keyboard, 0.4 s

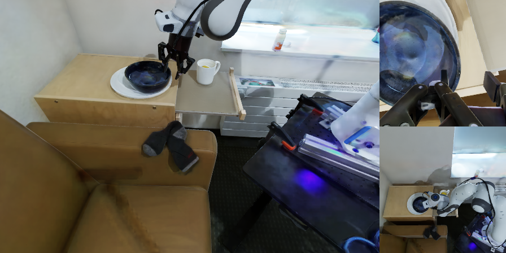R -49 369 637, -23 97 10, 88 25 -40, 47. Camera 468, 4 72 70, 100 -6 0

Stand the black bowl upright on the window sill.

> a3 f16 w1 x1
